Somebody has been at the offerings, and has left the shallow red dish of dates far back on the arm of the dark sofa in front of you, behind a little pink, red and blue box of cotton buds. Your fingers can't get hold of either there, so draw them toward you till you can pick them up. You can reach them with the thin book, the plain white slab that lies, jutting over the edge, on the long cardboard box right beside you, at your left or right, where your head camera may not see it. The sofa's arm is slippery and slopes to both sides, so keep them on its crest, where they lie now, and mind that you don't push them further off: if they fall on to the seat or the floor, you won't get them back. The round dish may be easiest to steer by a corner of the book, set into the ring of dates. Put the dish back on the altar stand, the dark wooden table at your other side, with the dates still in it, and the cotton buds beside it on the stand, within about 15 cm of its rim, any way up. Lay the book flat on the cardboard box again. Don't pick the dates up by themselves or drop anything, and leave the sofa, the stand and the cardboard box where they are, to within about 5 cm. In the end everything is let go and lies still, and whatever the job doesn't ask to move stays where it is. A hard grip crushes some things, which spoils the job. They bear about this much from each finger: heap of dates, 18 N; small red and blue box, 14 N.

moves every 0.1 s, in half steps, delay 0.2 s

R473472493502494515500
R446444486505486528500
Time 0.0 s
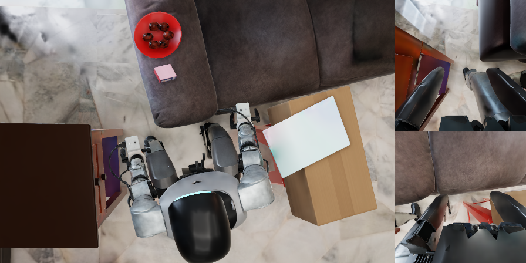C593 R565833262514581556596476511078e556753218 L457840231482585550597509521078e472758197

R419408501512480540500
R409394522517478544500
R411400508513480545500
R416406497511482544500
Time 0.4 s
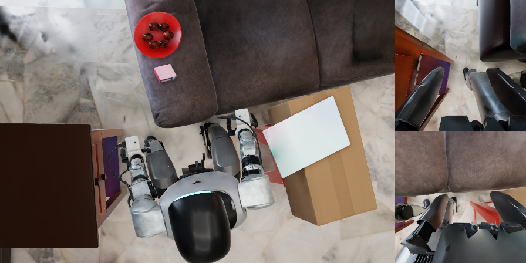C593 R558825256498582557598490518078e558753200 L457840231482585550597509521078e472758197

R429412487512486542500
R444418479512492540500
R466426470513502538500
R483434462511512536500
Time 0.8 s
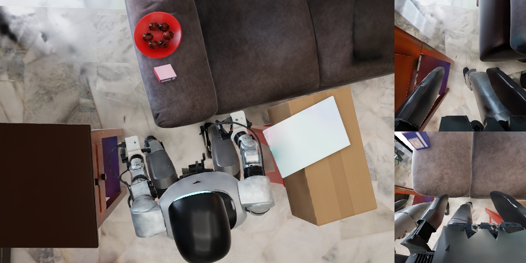C593 R545810254472575560595514527078e559751190 L457840231482585550597509521078e472758197

R508442454512522532500
R527446451513530528500
R527462470510522517500
R529464470510524517500
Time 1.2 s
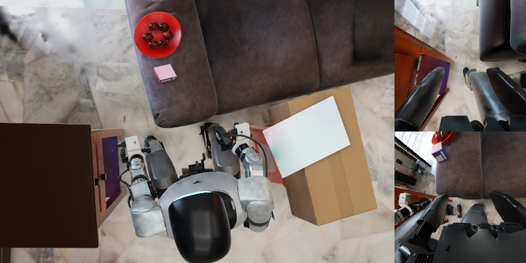C593 R542801245462566565592532521078e558745179 L457840231482585550597509521078e472758197

R536466458509528519500
R535472460507526514500
R537470460507526514500
R540470451506530518500
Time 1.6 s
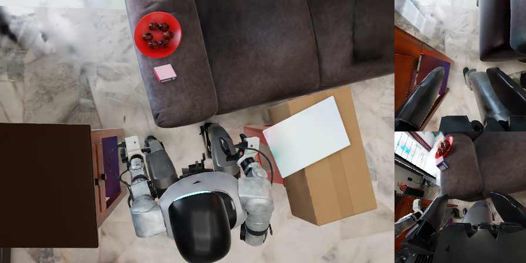C593 R547796238466559573590543508078e555739171 L457840231482585550597509521078e472758197

R536474458504526516500
R538474456506526516500
R543472447506530518500
R538478450503526513500
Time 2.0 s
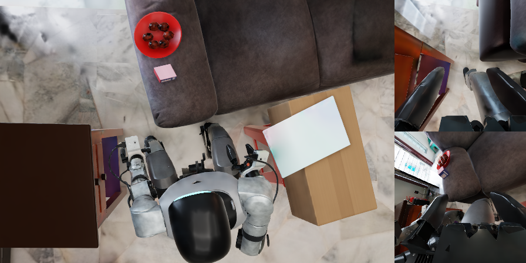C593 R552792231471553580585552497078e552734166 L457840231482585550597509521078e472758197

R539478452504528516500
R545476448505530520500
R553478441504538526500
R556480444504538526500
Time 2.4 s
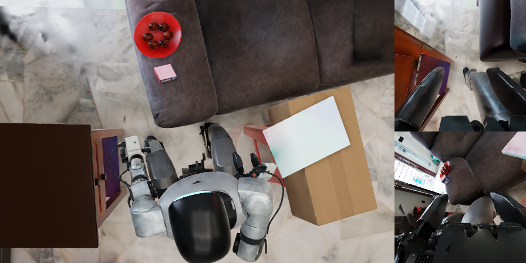C593 R557788223477548585578562486078e550730164 L457840231482585550597509521078e472758197

R552488454503538528500
R553494456503538530500
R552498460502538532500
R551498462502536532500
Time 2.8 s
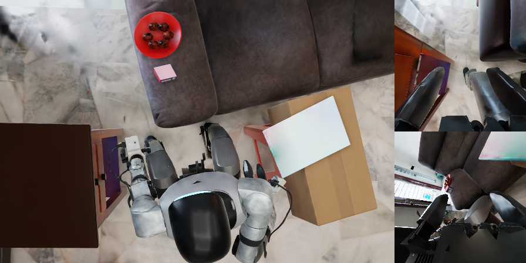C593 R563786216486542590564573476078e549728163 L457840231482585550597509521078e472758197

R551498464503536530500
R551498464503536530500
R553498462503536530500
R553498462502536532500
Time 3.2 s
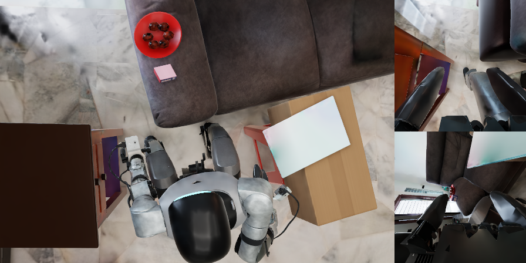C593 R570786212496537593539586467078e552730164 L457840231482585550597509521078e472758197

R549498463501534529500
R544496466502532525500
R539496469501526519500
R531496475499518510500
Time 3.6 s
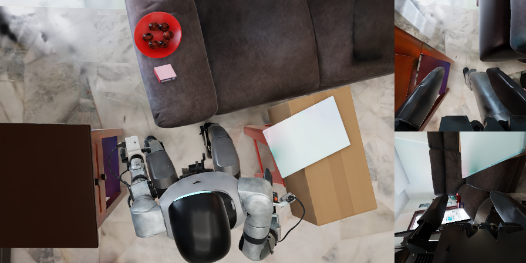C593 R576787208506535593514592464078e554731165 L457840231482585550597509521078e472758197

R527496476498514506500
R525494478498514506500
R526494478498514508500
R526494478498516508500
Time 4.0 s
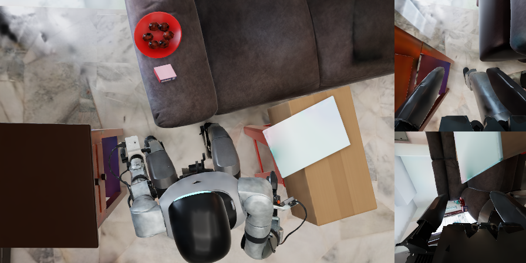C593 R579787206511535593502594465078e556732165 L457840231482585550597509521078e472758197

R528496479498514508500
R526496478498514506500
R522496481497510503500
R517494482498508499500
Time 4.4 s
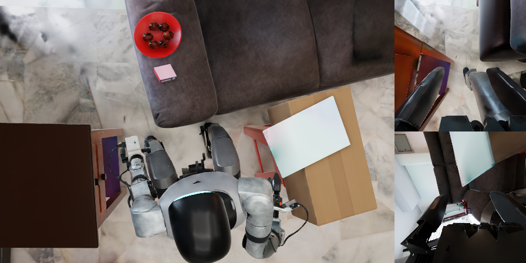C593 R581787205515535593494594466078e557732166 L457840231482585550597509521078e472758197

R514494485497504497500
R514494485497504497500
R514492485497504495500
R514492485497504495500
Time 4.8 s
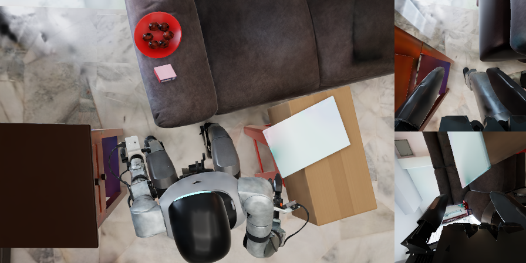C593 R582788204516535592491594466078e558732166 L457840231482585550597509521078e472758197

R511494488
R506496493
R503498497
hold
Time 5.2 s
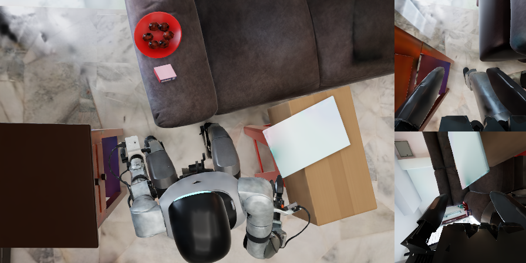C593 R583787203518536592492593465078e558732166 L457840231482585550597509521078e472758197

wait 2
R512518509511506497500
R524536521524510494500
R528540526524514494500
R528532518514516495500
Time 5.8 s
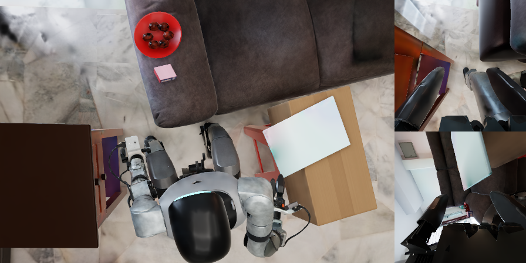C593 R585788205520529594493596472078e559734168 L457840231482585550597509521078e472758197

R527518522509516496500
R529514532507512498500
R527510538507512498500
R528508543507512498500
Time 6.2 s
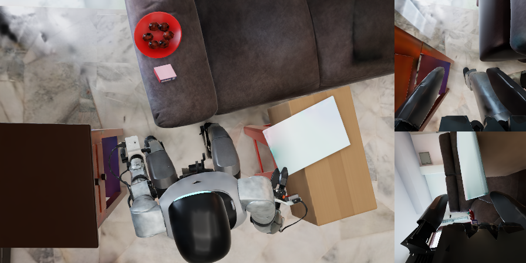C593 R590793211529517594494598484078e565744181 L457840231482585550597509521078e472758197

R518496527509508496500
R507484514514502495500
R499486504511500497460
R497494503506498500460
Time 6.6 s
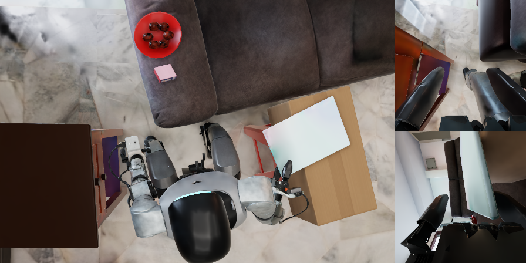C593 R594793217535512593495599489078e567747185 L457840231482585550597509521078e472758197

R495502503502498501460
R495502505502498501460
R497502505502498501465
R495502505502496501481
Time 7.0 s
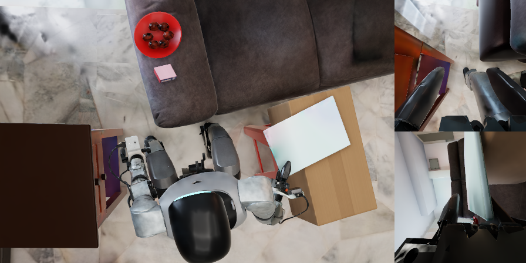C593 R595791217536509593496600492027e566747185 L457840231482585550597509521078e472758197

R495506503499496502492
R497504505499498502492
R497504503499498502492
R498480516500496500492
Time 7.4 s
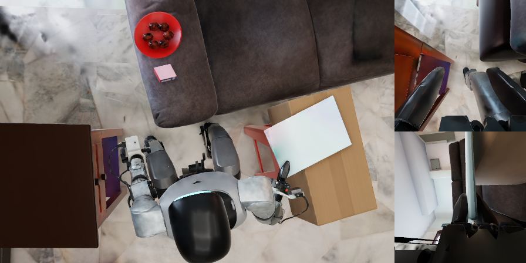C593 R595791217536508593497600493008e566747185 L457840231482585550597509521078e472758197

R497454528500494500492
R493436556503486497492
R493430583505480495492
R489436598510472492492
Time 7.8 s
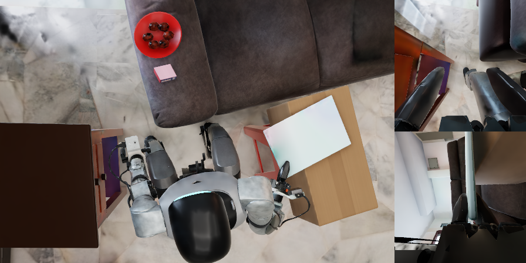C593 R594788218535512593497599489008e562744178 L457840231482585550597509521078e472758197

R493436589515476490492
R500440577516478488492
R503452552513486491492
R505456545515490491492
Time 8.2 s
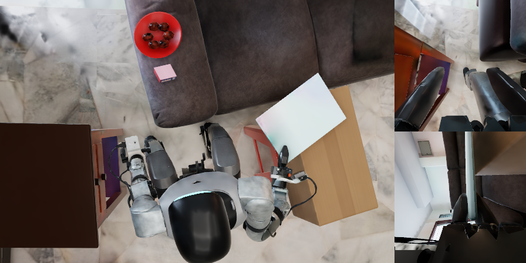C593 R590783232518514597499599486008e559741174 L457840231482585550597509521078e472758197

R505458543517492492492e503510513
R505456545517490492492
R505456536515490491492
R505462528512494493492
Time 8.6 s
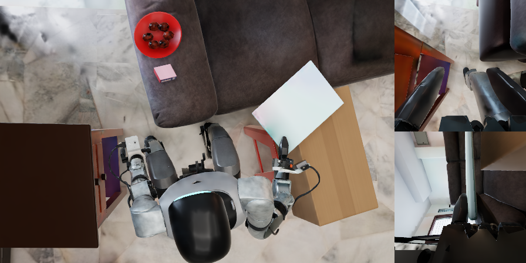C593 R588780239510514599503599486008e561742176 L457840231482585550597509521078e472758197

R505462526514496493492
R505460526516496494492
R508460525516496496492
R508460525518496496492
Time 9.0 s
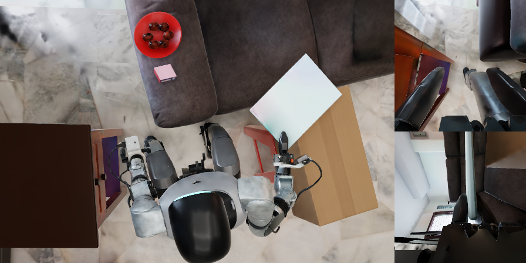C593 R587779242505515599505599485008e562743177 L457840231482585550597509521078e472758197

R508460525518498496492
R508460523518500496492
R508464517516500496492
R511462513518502496492
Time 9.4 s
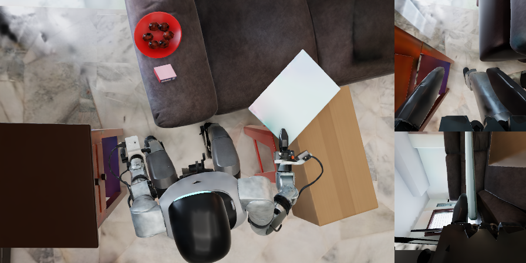C593 R587779245501515599506599485008e563743178 L457840231482585550597509521078e472758197

R512462511518502496492e497506505
R510464511518502496492
R510466511518502496492
R506472508513502497492
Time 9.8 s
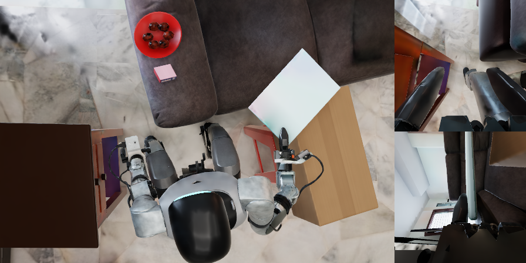C593 R587778246501514599507599486008e563743178 L457840231482585550597509521078e472758197

R505482505508502500492
R503488503
hold
hold
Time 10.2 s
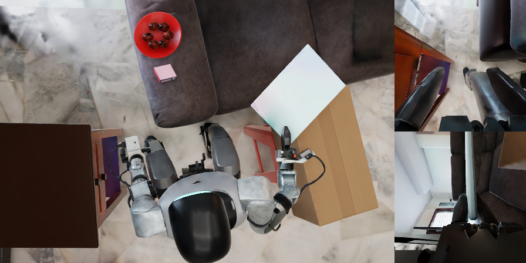C593 R588774247502508600508599491008e563744179 L457840231482585550597509521078e472758197

hold
R496496507498486491492
R492494516495474480492
R488492522493464473492
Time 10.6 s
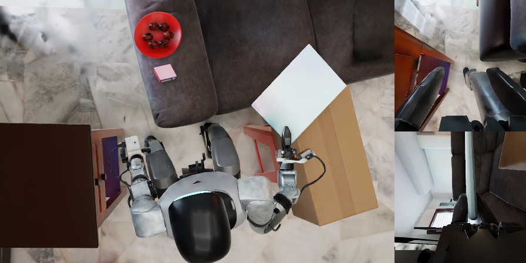C593 R588774247502508600508599492008e563744179 L457840231482585550597509521078e472758197

R484498521488462474492
R486496521489462472492
R486494521491464473492
R487494519491464473492
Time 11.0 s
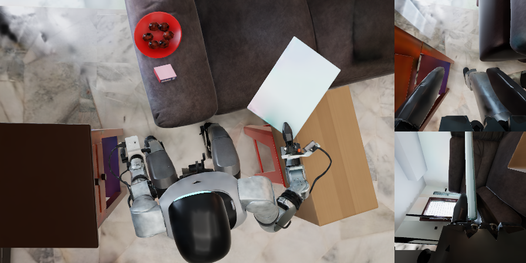C593 R587772250483513598524597492008e570742181 L457840231482585550597509521078e472758197

R489492520491464473492
R491494520491464471492
R491494520491464471492
R492494521491464471492
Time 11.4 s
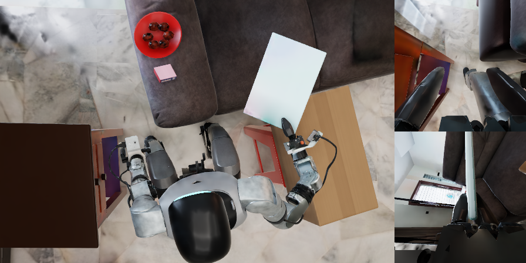C593 R584770254465522591541591494008e578738184 L457840231482585550597509521078e472758197

R494494521491464471492
R494494521491464471492
R496494522491466471492
R499496520491468471492
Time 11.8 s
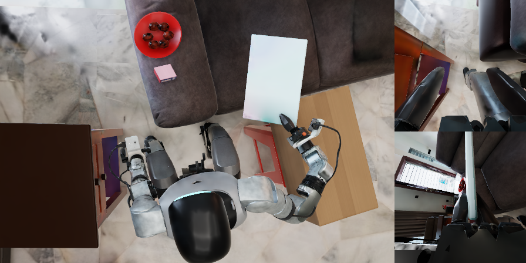C593 R582769257449534579557582501008e585734190 L457840231482585550597509521078e472758197

R501496521491468471492
R501494521491466471492
R503494521492466469492
R503496521492468469492
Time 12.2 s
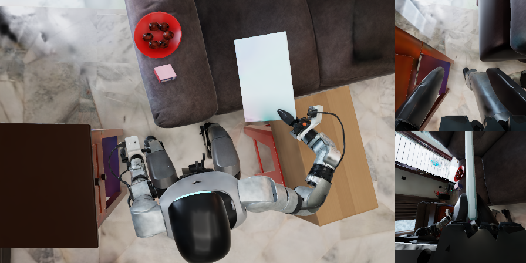C593 R580767261439546565568573512008e590729197 L457840231482585550597509521078e472758197

R505496522494468469492
R504496524494468469492
R506494524494468469492
R506496524492468467492
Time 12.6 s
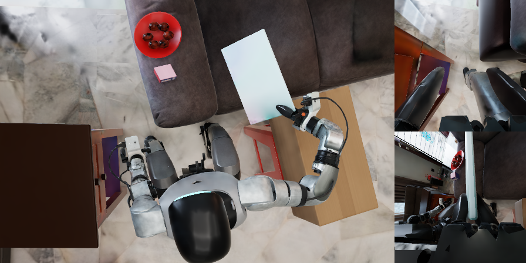C593 R579765264435559548574562525008e593724206 L457840231482585550597509521078e472758197

R508496523492468467492
R504494526494468467492
R501492527497470466492
R489486534501470465492
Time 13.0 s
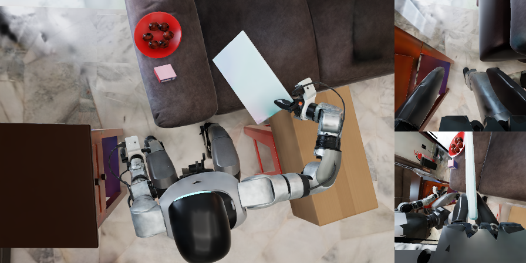C593 R577763268436571530576552540008e593718216 L457840231482585550597509521078e472758197

R482482539505470464492
R468474543511472468492
R463472546514474469492
R478480538513484474492
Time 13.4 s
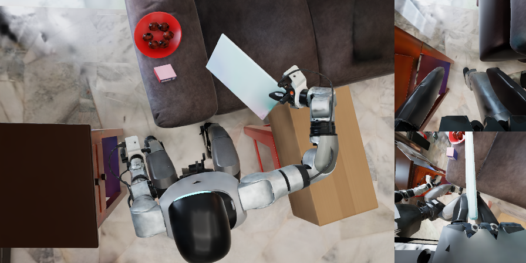C593 R571760273442580517572540556008e591715225 L457840231482585550597509521078e472758197

R477478541514488477492
R469476548516488477492
R459468555520484478492
R457468553522482479492
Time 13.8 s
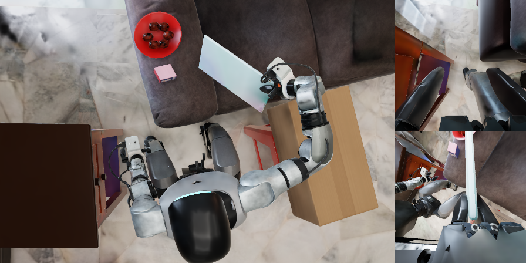C593 R563756278449585514567529568008e588713231 L457840231482585550597509521078e472758197

R460470551523484477492
R460470549523486477492
R456468550525484478492
R453468552525482476492
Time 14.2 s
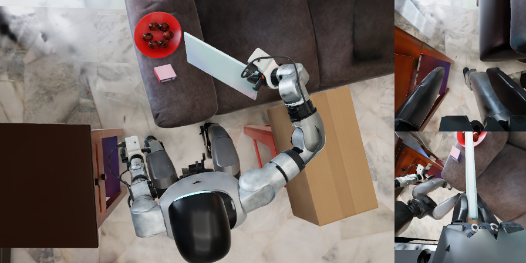C593 R552751284454588514558518580008e583712239 L457840231482585550597509521078e472758197

R465472547522484479492
R464472544523482477492
R459470545526480474492
R447466544528472472492
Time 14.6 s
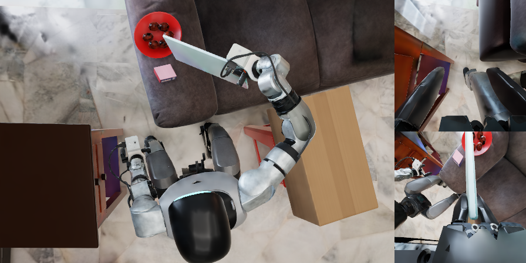C593 R541748288460591514546507589008e575709246 L457840231482585550597509521078e472758197

R447468538526470472492
R453474535527470470492
R453472535529470470492
R452470533528470472492
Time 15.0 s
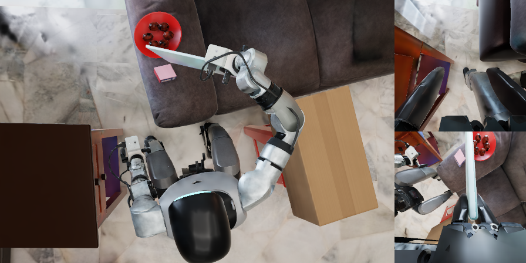C593 R530745290469594514526495596008e567706252 L457840231482585550597509521078e472758197

R450468532528470472492
R453468535529472475492
R462468535528476479492
R469468537525482484492
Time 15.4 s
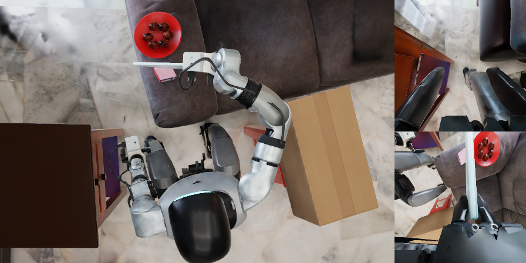C593 R520743290480597513502487599008e557702255 L457840231482585550597509521078e472758197

R482468537523492490492
R484468537523494492492e476470498
R486468536524496494492e478468496
R481470534522494495492
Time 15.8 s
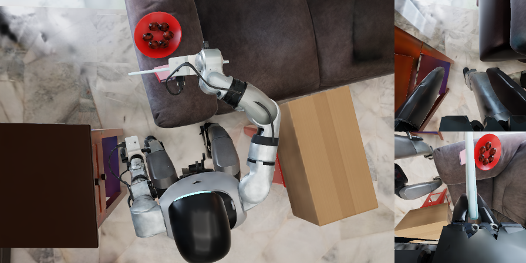C593 R514743290487598514487484598008e551701256 L457840231482585550597509521078e472758197

R484474531520494495492
R485470533522496495492
R487466534524496496492
R486464536524496496492
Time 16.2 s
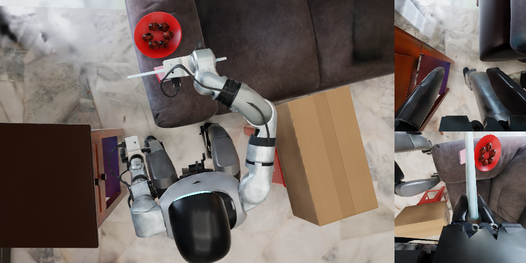C593 R512743290490598515480483596008e547698255 L457840231482585550597509521078e472758197

R488464536523498498492
R492466537523500500492
R497468536522504502492
R497468534520504501492
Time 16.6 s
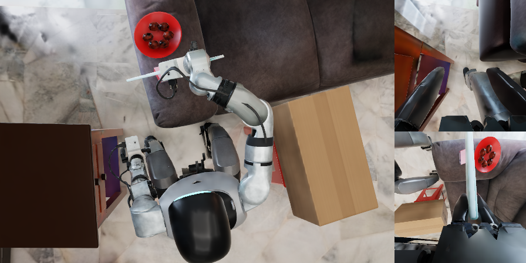C593 R510742290493598516475482595008e545697255 L457840231482585550597509521078e472758197

R497466534520504501492
R497466534520504501492
R499474529518504503492
R500486516510502503492
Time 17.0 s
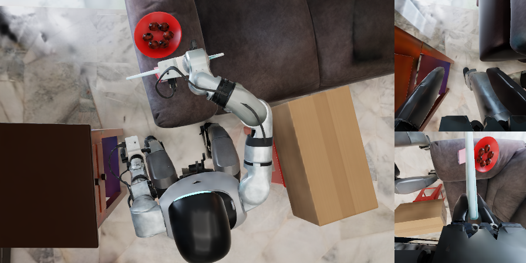C593 R509740292493598519475479595008e544697255 L457840231482585550597509521078e472758197

R498492506
R499494504
R501496504
hold
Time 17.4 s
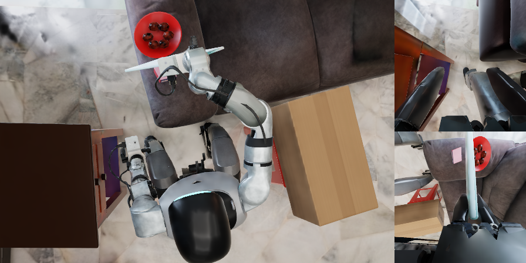C593 R509739294492597525476474594008e544696255 L457840231482585550597509521078e472758197

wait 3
R504524501499500502492
R506546502497498505492
R508562502494496507492
R506562502492496508492
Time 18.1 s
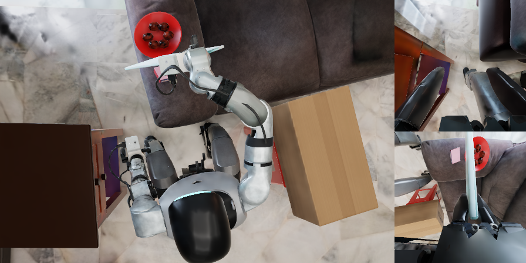C593 R510740295491596526477473594008e545697255 L457840231482585550597509521078e472758197

R505554503494494509492
R507550506493496511492
R505546503496496509492
R502546501496496509492
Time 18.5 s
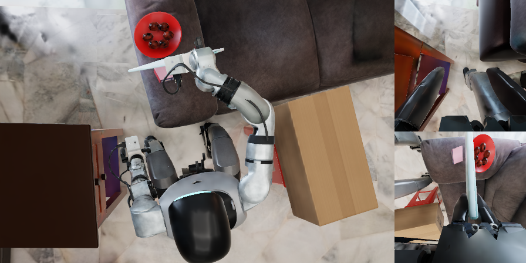C593 R512750296487597522477475594008e548703256 L457840231482585550597509521078e472758197

R500538492497498505492
R500532484
R500522469497500503492
R497518456497502503492
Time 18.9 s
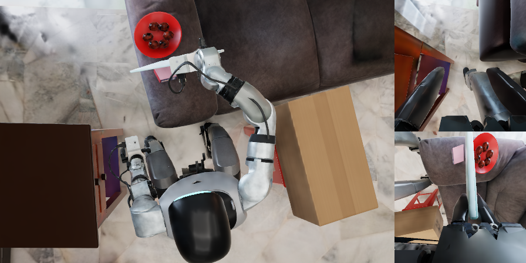C593 R514758297484596521478476594008e550708256 L457840231482585550597509521078e472758197

R496510443498504501492
R495506434496506501492
R498504429496508501492
R498506427495508503492
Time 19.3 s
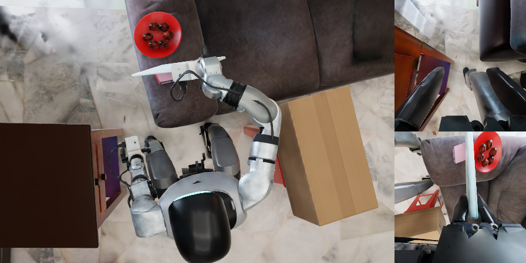C593 R515760291485596523481475595008e554709255 L457840231482585550597509521078e472758197

R501504426497508503492
R500502428498508501492
R500500430498508501492
R501500432498510501492
